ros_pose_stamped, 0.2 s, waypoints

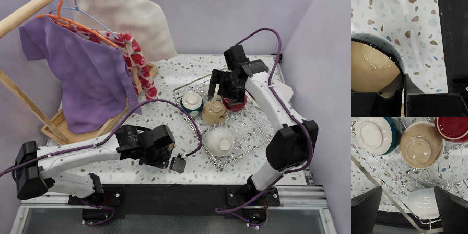R 337 -177 192, 36 15 -92, -14 -97 -21, 84. L 115 74 139, 11 -32 -94, -94 26 -20, 4. Camera -164 0 952, 48 0 -87, 0 -100 0
right_pose: {position: {x: 0.3366, y: -0.1772, z: 0.1919}, orientation: {x: -0.976, y: 0.087, z: -0.177, w: 0.092}}
right_gripper: {position: 0.0841}
left_pose: {position: {x: 0.1151, y: 0.0743, z: 0.1387}, orientation: {x: 0.584, y: -0.794, z: 0.163, w: 0.050}}
left_gripper: {position: 0.0036}

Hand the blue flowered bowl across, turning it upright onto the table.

right_pose: {position: {x: 0.3630, y: -0.1970, z: 0.1845}, orientation: {x: -0.971, y: 0.111, z: -0.205, w: -0.044}}
right_gripper: {position: 0.0849}
left_pose: {position: {x: 0.1072, y: 0.1069, z: 0.1192}, orientation: {x: 0.580, y: -0.811, z: 0.068, w: -0.033}}
left_gripper: {position: 0.0000}
